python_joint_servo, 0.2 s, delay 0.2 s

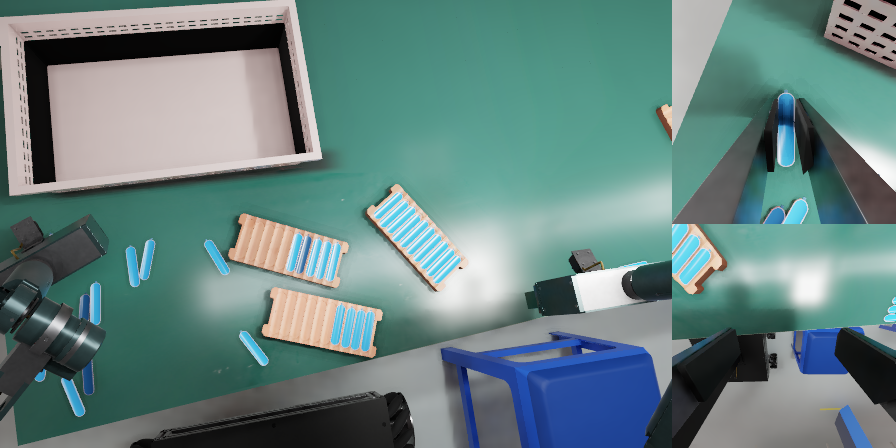R joints -71 72 100 -112 16 134 -4, 421 -426 116, -2 -2 -100, -1 -100 2, 80. L joints -116 -88 135 -82 4 90 -68, 603 279 23, 38 18 -91, 42 -91 0, 13. Camera 444 3 797, 17 -17 -97, -15 -98 15
right.servo_j([-1.238, 1.261, 1.738, -1.947, 0.283, 2.332, -0.067])
right.gripper.move(0.080)
left.servo_j([-2.024, -1.543, 2.362, -1.427, 0.072, 1.575, -1.189])
left.gripper.move(0.013)

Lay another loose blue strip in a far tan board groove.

left.servo_j([-2.060, -1.613, 2.448, -1.464, 0.026, 1.589, -1.085])
left.gripper.move(0.009)
